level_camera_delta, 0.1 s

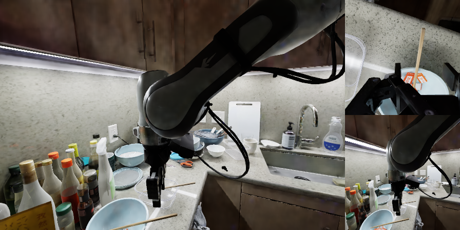R -47 301 360, 1 100 0, -10 0 -99, 63. Camera 478, 0 18 98, 100 3 0

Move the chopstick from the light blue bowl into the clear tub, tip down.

R504556494500503500497
